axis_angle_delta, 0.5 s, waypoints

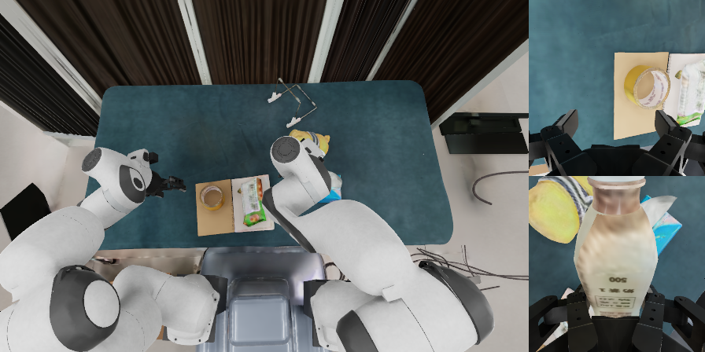R 389 -98 189, 15 -19 -97, -77 -64 0, 50. L 333 329 149, 4 -36 -93, 16 -92 36, 85. Camera 31 -1 1169, 34 2 -94, 4 -100 0

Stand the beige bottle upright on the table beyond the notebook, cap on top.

right position: 6.5 5.6 0.3; rotation: -0.50 -0.55 0.67 24.6; gripper: 1.1
left position: -0.6 -0.5 0.2; rotation: -0.65 0.70 -0.29 1.3
